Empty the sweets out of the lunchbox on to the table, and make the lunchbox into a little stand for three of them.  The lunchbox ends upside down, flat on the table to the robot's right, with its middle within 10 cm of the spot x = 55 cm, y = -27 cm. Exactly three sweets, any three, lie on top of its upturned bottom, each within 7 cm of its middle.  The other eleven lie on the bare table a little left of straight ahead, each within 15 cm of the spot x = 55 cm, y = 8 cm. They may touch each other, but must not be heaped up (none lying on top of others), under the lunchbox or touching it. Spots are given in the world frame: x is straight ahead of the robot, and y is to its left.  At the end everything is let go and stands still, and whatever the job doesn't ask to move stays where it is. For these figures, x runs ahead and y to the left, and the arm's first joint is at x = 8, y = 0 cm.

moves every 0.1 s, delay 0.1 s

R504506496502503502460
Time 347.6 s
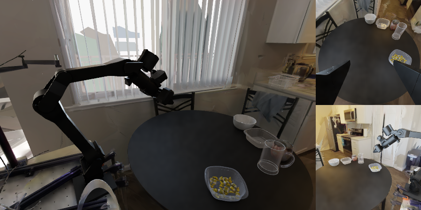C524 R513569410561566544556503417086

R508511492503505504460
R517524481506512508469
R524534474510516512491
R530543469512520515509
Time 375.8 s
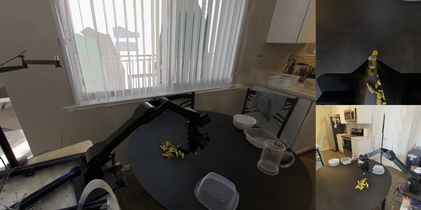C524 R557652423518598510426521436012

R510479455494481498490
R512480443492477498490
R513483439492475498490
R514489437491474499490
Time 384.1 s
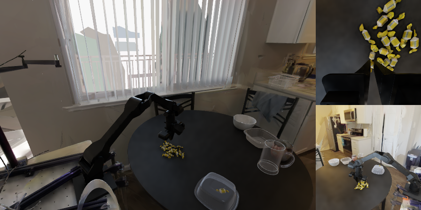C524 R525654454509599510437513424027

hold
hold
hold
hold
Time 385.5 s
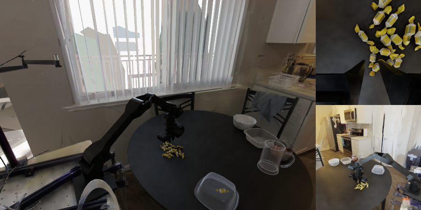C524 R526660455510599510421514440028

R501516501501508501500
R502509502
R501507501
R500504500
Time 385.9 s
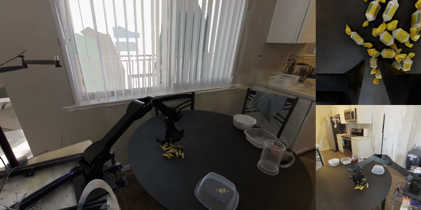C524 R526665455510599510418514445028

hold
hold
hold
hold
R500501500500500500473
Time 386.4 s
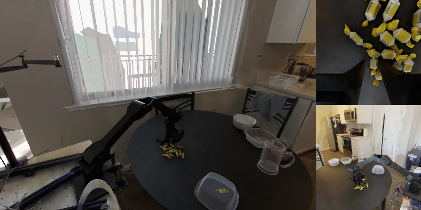C524 R526666455510599510418514445028

R500501500500500500473
R500500500500500500487
R500500500500500500489
R500500500500500500489
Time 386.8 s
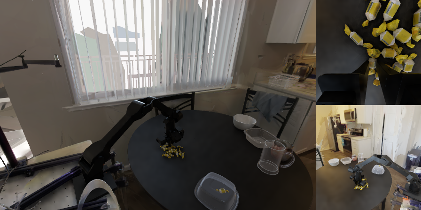C524 R526666455510599510418514445012

R500500500500500500489
R499489500
R499478499
R499471499
R500471500
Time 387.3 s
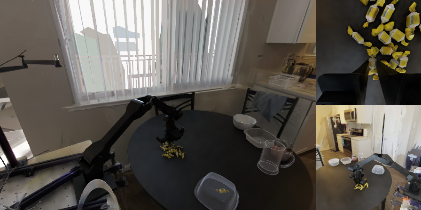C524 R526659455510599510417514445011

R500483500
R500494500
hold
hold
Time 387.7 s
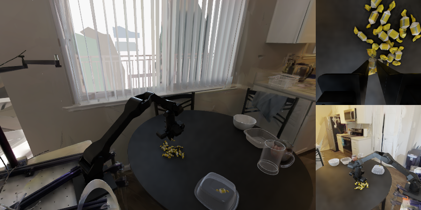C524 R526654455510599510417514445011

R503496493499498500490
R507492486499496499490
R516484469497490498490
R522477456496485498490
R528478445495482497490
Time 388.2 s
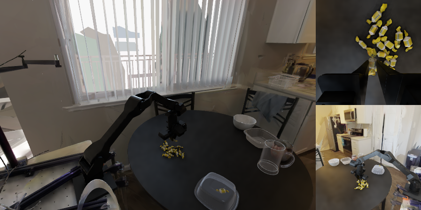C524 R531649445510599509425513435011

R530482441495481496490
R530490439494480497490
R531495439494479497490
R531498439495479497490
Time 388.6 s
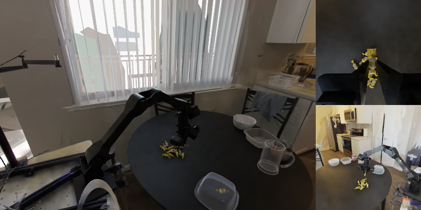C524 R543644421511599506446511417011

R531500439495479497490
R532500439494479496490
R532499438494479496490
R532499438494479497490
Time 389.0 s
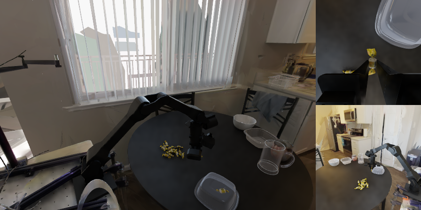C524 R556644397513599503473507404011

R532499439495480497490
R530500443495480497490
R528501445495481497490
R518511466496488499490
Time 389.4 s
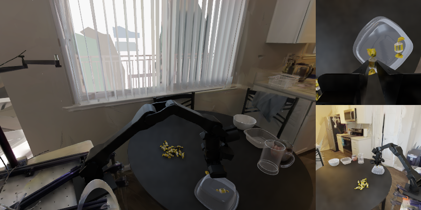C524 R568644374516599502500502400011

R510520483498494500490
R503519497
R501513499
R500505500
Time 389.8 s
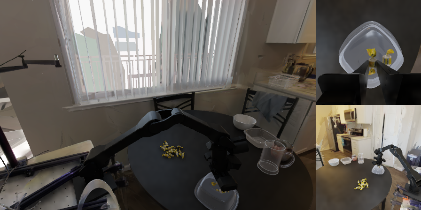C524 R570650369516599501506500400011

R500502500
R500500500500500500515
R500500500500500500515
R500500500500500500514
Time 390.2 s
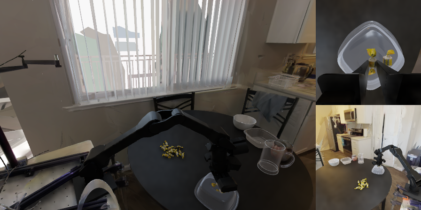C524 R570651369516599501506500400029

hold
hold
hold
hold
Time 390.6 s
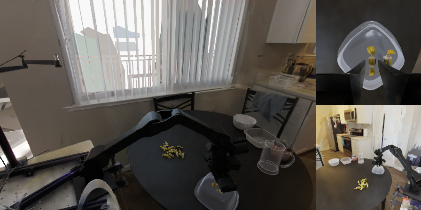C524 R570651369516599501506500400024

hold
R500491501
R499481501
R490478521501502500500
R481480541503503500500
R472491559504503501500
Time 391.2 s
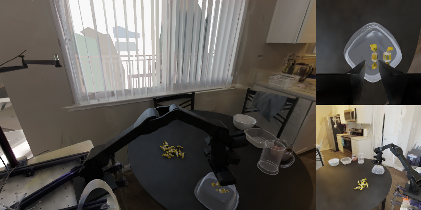C524 R566643377516599502504502400024

R471497563504503501500
R470502564505504501500
R470501565505504501500
R470501564504504501500
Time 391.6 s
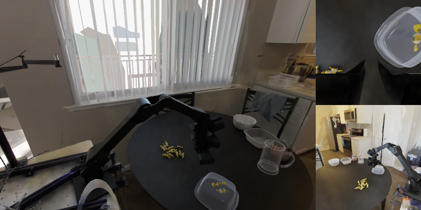C524 R555643402515599507499507400024

R470500565504504501500
R470502565504504501500
R471504565504504501500
R472507562504503501500
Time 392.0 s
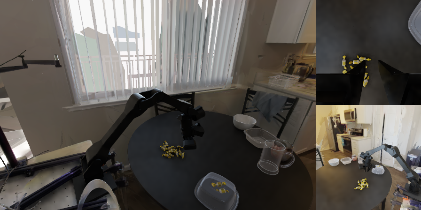C524 R543643428515598511493512401024

R473509560504503501500
R481508543503503501500
R488506528
R496503511
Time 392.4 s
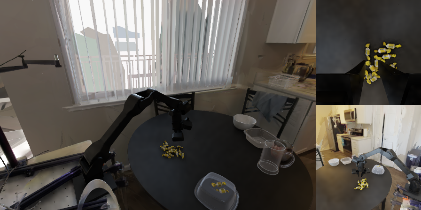C524 R535646447515598514489516402024

R498501503
R499501499
hold
hold
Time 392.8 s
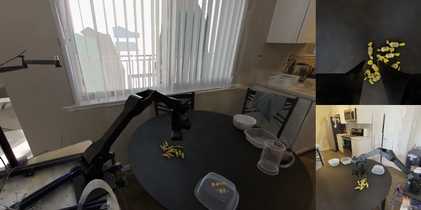C524 R534647447514598514490515402024

hold
R502508502
R504516503
R506528505501500500500
R507535506
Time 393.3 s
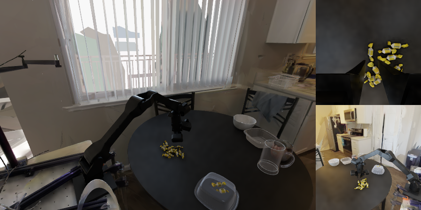C524 R536653448515598514490516402024

R507533505
R505527505
R503518504
R503512502
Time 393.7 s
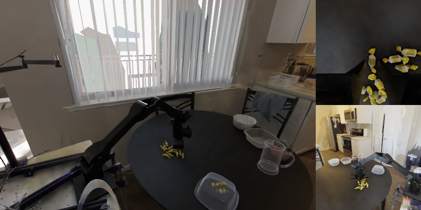C524 R538664450515598514489516402024

R501506501
R501502500
hold
hold
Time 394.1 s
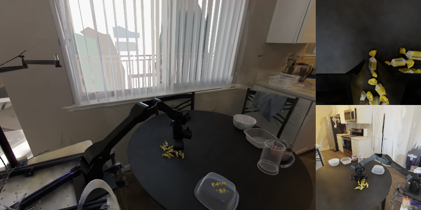C524 R538665450515598514490516402024

hold
R499500500501500499476
R500500500501500499476
R500501500500500500488
R499501500500500500490
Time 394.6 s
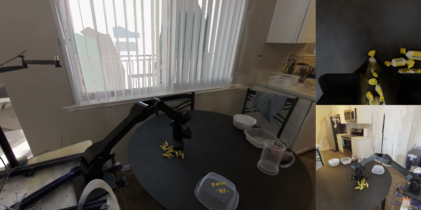C524 R538665450515598515490516402010

R500501500500500500490
R500501500500500500490
R499489500
R499478499
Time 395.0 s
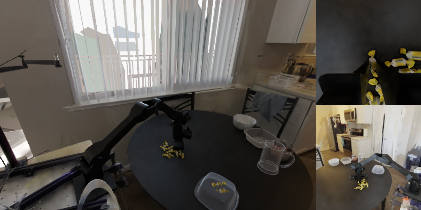C524 R538665450515598515490516402010

R500471499
R500470500
R500482500
R501494500
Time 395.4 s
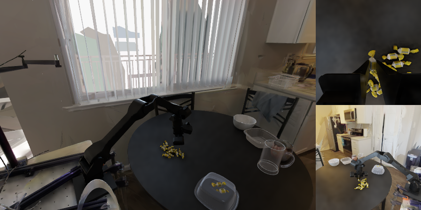C524 R538654450516598515490516402010

hold
hold
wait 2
R503496494
R505492487499499500490
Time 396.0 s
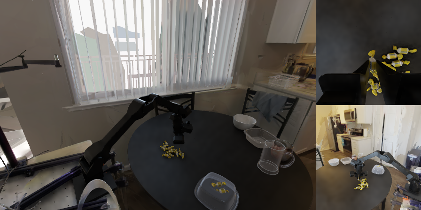C524 R538654450515598515489517402010

R513484469498498500490
R518478457497497499490
R523479445496497499490
R524482441496496499490
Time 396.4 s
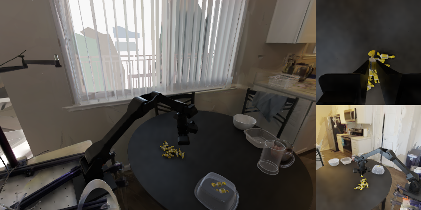C524 R545646434515598513493514401010

R525489439496496499490
R527494438496496499490
R527497438495496499490
R526499438495496499490
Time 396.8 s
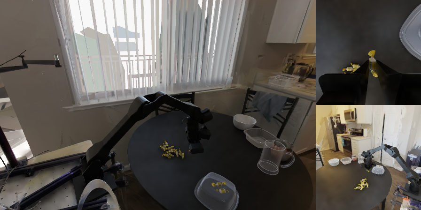C524 R555643410515599508499509400010

R527499439496496499490
R527500439496496499490
R525501442496496499490
R523503446496497499490
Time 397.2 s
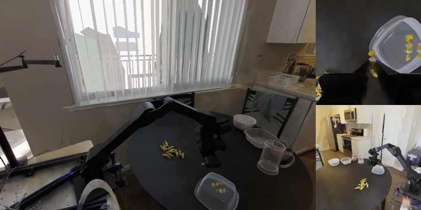C524 R566643386516599505504504400010

R515512467497498500490
R507519484
R502518497
R500513499
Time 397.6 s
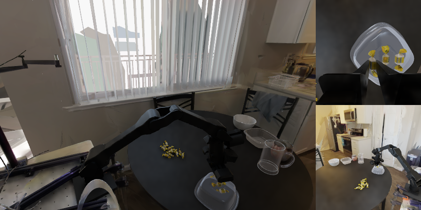C524 R569649377515599503506502400010

R500506500
hold
R500500500500500500516
R500499500500500499516
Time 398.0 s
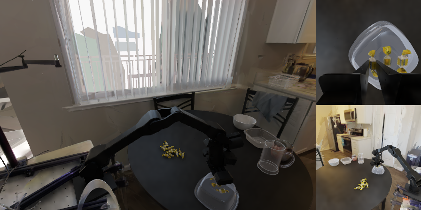C524 R570651377516599503506502400011

R500500500500500500515
hold
hold
hold
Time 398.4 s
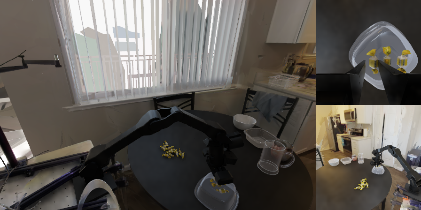C524 R570651377516599503506502400024

hold
hold
R499492500
R499485500
R487473504501497498500
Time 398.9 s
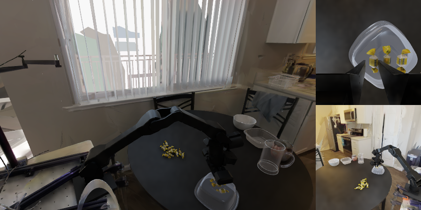C524 R569648377516599503506502400024

R476465508501495496500
R460466513501493494500
R450470516501491492500
R446474516502491492500
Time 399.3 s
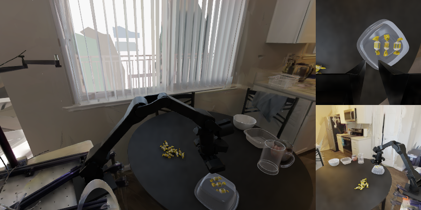C524 R555635381523597506515502401024

R446473517502490492500
R447472517502490492500
R447472517501490492500
R450474516501491492500
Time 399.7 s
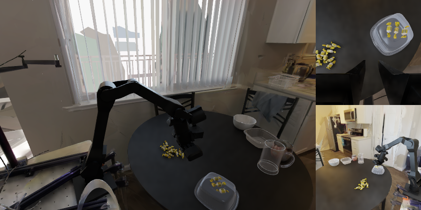C524 R534623388532594512529503404024

R453476514501492493500
R467483510501494495500
R479488507501496496500
R491495502
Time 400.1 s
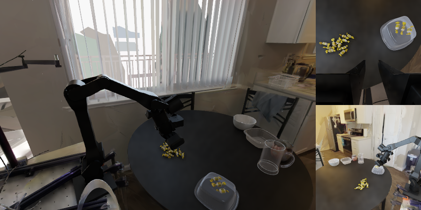C524 R520616393538591517538502407024

R497498501
hold
hold
hold
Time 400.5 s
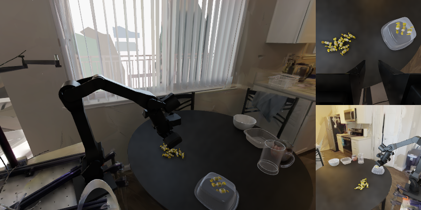C524 R519615393539590518538501408024

hold
hold
hold
hold
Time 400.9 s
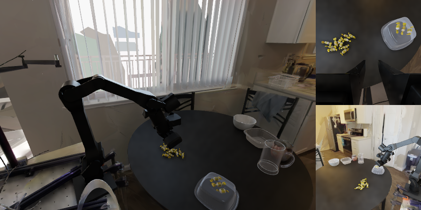C524 R519615393539590518538501408024

hold
hold
hold
hold
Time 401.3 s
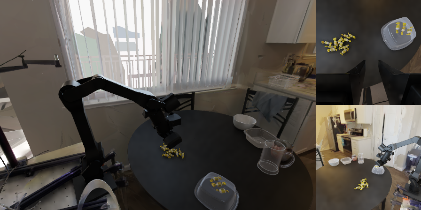C524 R519615393539590518538501408024

hold
hold
hold
hold
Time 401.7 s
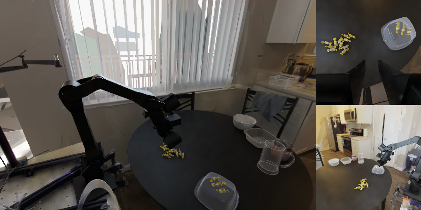C524 R519615393539590518538501408024

done
